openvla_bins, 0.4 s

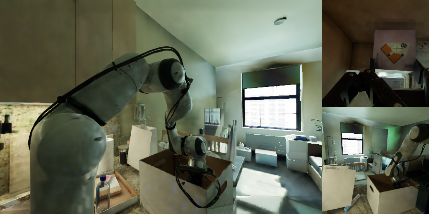R 133 466 570, -27 81 -52, -76 15 63, 57. Camera 541, -1 -100 1

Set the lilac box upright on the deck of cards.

109 69 163 122 136 119 49
